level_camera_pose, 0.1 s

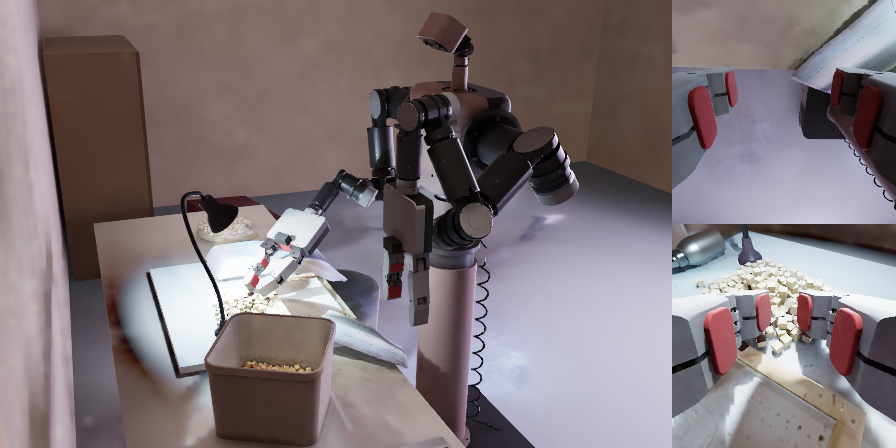R -212 814 1738, -53 52 -66, -77 3 64, 34. L 146 698 1396, 1 100 3, -34 -3 94, 104. Camera 851, 0 34 94, 100 0 0
R447703684447552434423503564034 L537675599501600503466497594104

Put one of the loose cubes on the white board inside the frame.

R447704684447552434423503564034 L537675600501600504466497594105
